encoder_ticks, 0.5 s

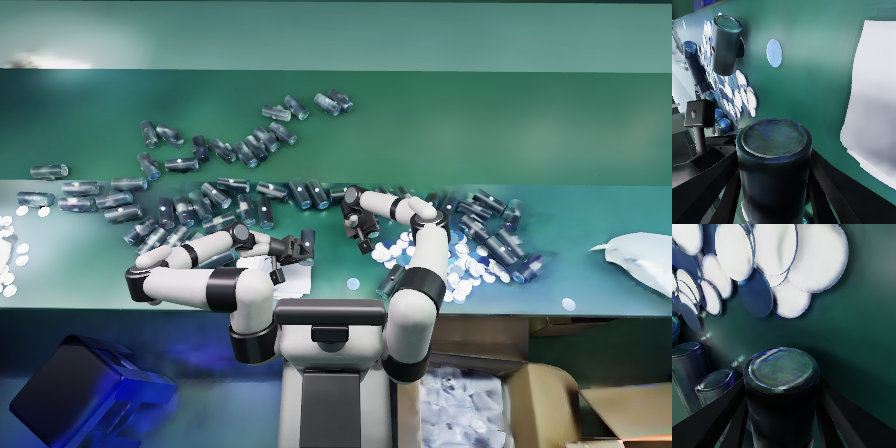R joints -65 14 -88 -68 -51 -45 -76, 433 -120 42, 13 -52 -84, -23 81 -54, 45. L joints -45 67 -73 -108 -68 -40 10, 302 93 110, 0 -79 -61, 2 61 -79, 45. Camera -162 -14 1233, 46 1 -89, 1 -100 0
1304,2208,1049,1276,1471,1535,1186,45,1535,2807,1218,816,1277,1591,2161,45

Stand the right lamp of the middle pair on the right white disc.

1221,2393,1025,1052,1532,1643,1231,35,1597,2819,1242,743,1286,1630,2097,35
